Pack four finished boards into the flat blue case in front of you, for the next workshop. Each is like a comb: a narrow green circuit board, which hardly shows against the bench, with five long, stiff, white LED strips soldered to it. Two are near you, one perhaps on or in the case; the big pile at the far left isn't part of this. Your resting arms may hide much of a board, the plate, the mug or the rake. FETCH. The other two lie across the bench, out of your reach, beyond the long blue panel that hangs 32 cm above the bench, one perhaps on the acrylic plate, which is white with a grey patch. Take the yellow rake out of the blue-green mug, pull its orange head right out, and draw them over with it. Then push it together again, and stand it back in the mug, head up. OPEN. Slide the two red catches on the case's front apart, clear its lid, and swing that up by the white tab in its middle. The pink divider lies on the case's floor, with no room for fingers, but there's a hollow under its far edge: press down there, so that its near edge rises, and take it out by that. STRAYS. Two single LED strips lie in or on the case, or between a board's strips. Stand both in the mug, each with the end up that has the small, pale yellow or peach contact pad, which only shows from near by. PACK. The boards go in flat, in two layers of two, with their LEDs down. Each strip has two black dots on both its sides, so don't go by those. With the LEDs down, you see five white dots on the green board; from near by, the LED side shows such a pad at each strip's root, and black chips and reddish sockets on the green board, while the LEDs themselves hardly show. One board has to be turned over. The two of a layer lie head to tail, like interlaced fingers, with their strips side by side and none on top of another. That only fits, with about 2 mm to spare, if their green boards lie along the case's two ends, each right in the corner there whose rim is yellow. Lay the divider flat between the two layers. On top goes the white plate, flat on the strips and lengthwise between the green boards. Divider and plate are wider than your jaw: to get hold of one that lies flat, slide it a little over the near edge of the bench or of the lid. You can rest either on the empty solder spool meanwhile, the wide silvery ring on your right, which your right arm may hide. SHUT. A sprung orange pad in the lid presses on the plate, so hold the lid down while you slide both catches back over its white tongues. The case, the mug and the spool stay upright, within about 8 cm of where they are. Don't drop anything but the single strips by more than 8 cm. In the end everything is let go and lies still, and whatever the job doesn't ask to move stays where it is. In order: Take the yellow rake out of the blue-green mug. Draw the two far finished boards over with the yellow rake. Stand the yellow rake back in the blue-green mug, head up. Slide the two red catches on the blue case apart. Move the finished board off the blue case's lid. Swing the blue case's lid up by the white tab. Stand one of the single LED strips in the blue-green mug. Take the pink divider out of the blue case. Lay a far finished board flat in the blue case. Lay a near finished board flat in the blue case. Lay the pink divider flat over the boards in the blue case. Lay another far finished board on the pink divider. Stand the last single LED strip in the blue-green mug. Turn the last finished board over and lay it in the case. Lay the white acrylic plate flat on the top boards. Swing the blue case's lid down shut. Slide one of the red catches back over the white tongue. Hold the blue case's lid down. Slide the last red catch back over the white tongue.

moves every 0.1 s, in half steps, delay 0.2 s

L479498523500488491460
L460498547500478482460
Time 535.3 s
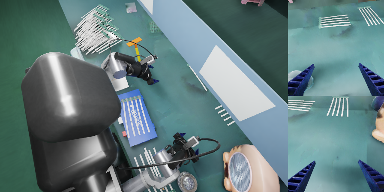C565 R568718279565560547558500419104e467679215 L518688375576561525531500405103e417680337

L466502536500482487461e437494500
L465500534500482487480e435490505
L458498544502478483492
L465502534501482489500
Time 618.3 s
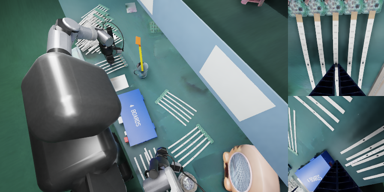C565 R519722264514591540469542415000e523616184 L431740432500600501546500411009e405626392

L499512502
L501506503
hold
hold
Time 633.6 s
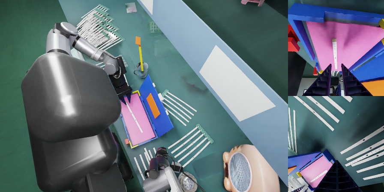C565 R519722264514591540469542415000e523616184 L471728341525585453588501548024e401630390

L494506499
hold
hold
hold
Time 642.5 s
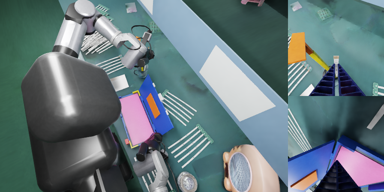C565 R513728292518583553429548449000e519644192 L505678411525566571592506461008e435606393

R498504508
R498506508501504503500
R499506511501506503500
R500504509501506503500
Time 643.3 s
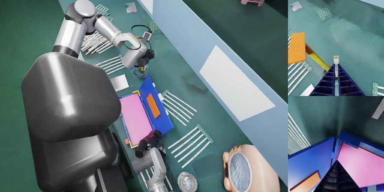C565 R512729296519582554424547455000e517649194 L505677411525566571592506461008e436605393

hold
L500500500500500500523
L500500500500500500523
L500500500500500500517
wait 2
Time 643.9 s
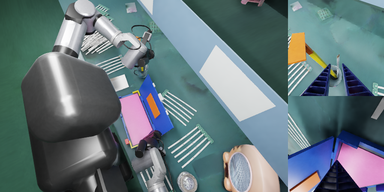C565 R512729296519582554424547455000e517649194 L505677411525566571592506461029e435605393

hold
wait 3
L490484475498498499500
L482468452496496498500
L484460443496498498500
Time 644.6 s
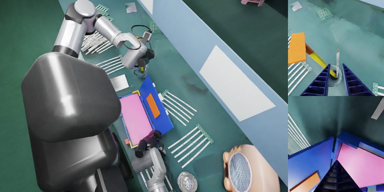C565 R512729296519582554424547455000e517649194 L504677410525566571592506462030e436605393

L483498453487488498500
L487534460478478495500
L482548469475474496500
L482546473475474496500
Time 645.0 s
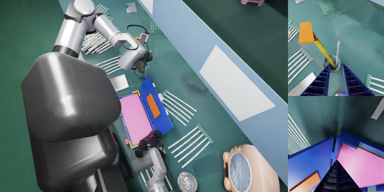C565 R512729296519582554424547455000e517649194 L500675400520571567595502469030e437604392

L483542476475472496500e503500499
L485540477475472496500e500496500
L483534480477474497500
L480532483476474499500
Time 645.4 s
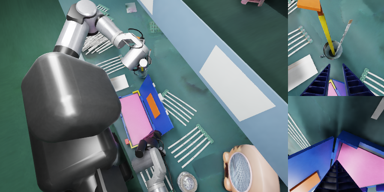C565 R512729296519582554424547455000e517649194 L496684394510583555599495489030e438606392

L481530484474474498500
L483528485474472498500
L483526485474472498500
L484524487474472498500
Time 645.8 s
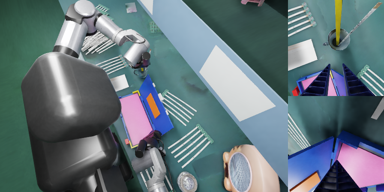C565 R512729296519582554424547455000e517649194 L492691390502592540599494509030e436606393

L483522489476472499500
L483522489476472499500
L482522486475472501500
L481520488475472501500
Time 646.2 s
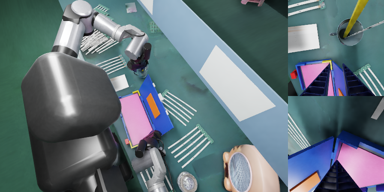C565 R512729296519582554424547455000e517649194 L489696387496598521595497530030e432607394

L483518489475472501500
L482518491477472502500
L482518491477472502500
L482516491477472502500
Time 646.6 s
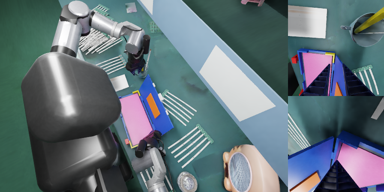C565 R512729296519582554424547455000e517649194 L485700383493600501587505548030e427608394

L482516491477472502500
L483516489477472502500
L482516491476470503500
L482514491476472503500
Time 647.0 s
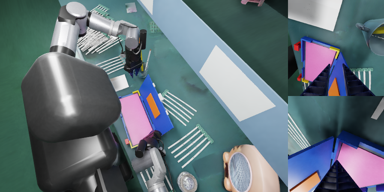C565 R512729296519582554424547455000e517649194 L481704380494598481576516563030e423610395

L481514493479472503500
L482514491479470503500e475520501
L480514490478470504500e476522499
L481514488476470503500
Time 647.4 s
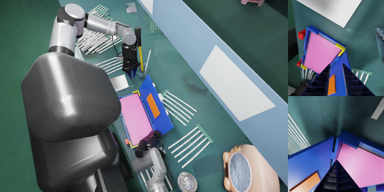C565 R512729296519582554424547455000e517649194 L478706378498593464560530574030e419612395

L483514489478470504500
L479514492478470504500
L480514490478472504500
L479514492479470505500
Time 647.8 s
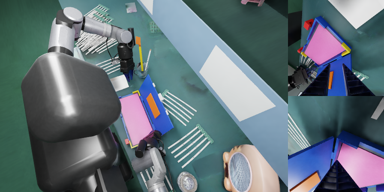C565 R512729296519582554424547455000e517649194 L474709375506585448543545579030e415615395

L483512489479470505500
L480512490479470505500
L481512488479470505500
L479512489478470507500
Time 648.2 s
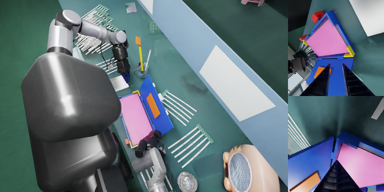C565 R512729296519582554424547455000e517649194 L471711372516576437524559577030e411618394

L479512489479470505500
L480512487481470506500
L478512486480470508500
L479510485480470508500
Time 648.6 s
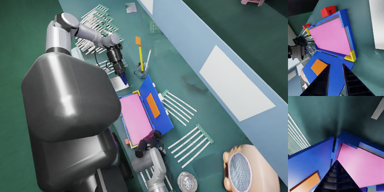C565 R512729296519582554424547455000e517649194 L468713370529567431504571570030e406620393

L477510484481470506500
L477508484481470506500
R500514500 L475510483480468508500e457516483
R501526498 L476510481481468506500e452518480
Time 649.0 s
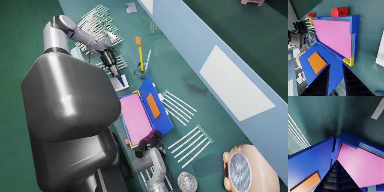C565 R512729296519582554424547455000e517649194 L464715367542558431486580559030e400622392

R497534496 L477508479481468506500
R497534496 L477508479481468506500
R497526496 L476510477481470506500
R499516497 L476510477482468509500e448514469
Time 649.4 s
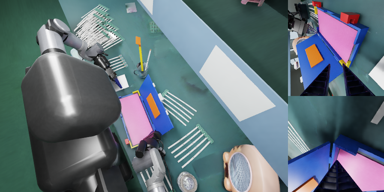C565 R512734296519582554424547455000e515651194 L459717365556552435469585542030e391624388

R500512500 L476510477482468509500
R497514501 L477508475483468507500
R498512499 L479508476486468506500
R496510498 L481506479488474505500
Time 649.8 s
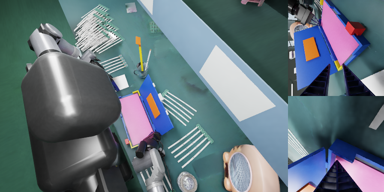C565 R512737296520582554424547455000e514653195 L455719361567548444457587522030e382626382

R498510499 L484504483490480506500
R498508499 L494500490495488502500
R498504499e492504494 L496500489496490500500e474510471
Re492502494 L496502491495490502500e472510468
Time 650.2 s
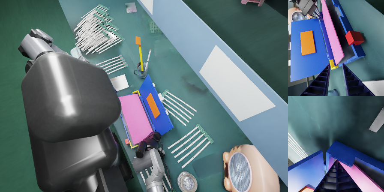C565 R512739296519582554424547455000e513654195 L451721357574547453450586508030e373627375

L494502490495490502500
L495500493496490503500
L494500490496490503500
L494500490495490502500e473510464
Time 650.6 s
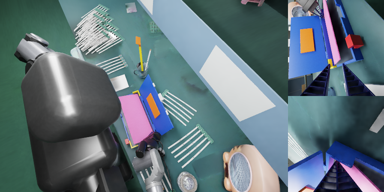C565 R512739296520582554424548455000e513654195 L450722356577547457448586502030e369629370

L496500491496492500500e474514462
hold
hold
hold
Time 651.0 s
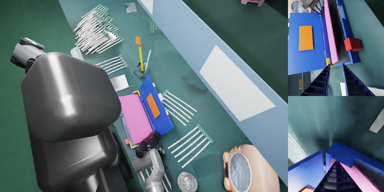C565 R512739296519582554424547455000e513654195 L448722354579547460447585496030e365630365

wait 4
L520510492
L534518486501500503500
L527512487
L522510489e497526483
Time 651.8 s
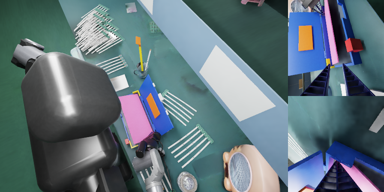C565 R512739296519582554424547455000e513654195 L451723353579547461447585496030e365632364

L522514489e497530479
L525508495
L513504496
L510506494
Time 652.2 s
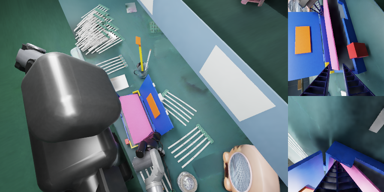C565 R512739296519582554424547455000e513654195 L455726351578548460447584496030e366636362

L510508494
L510508494
L509508496
L509508496
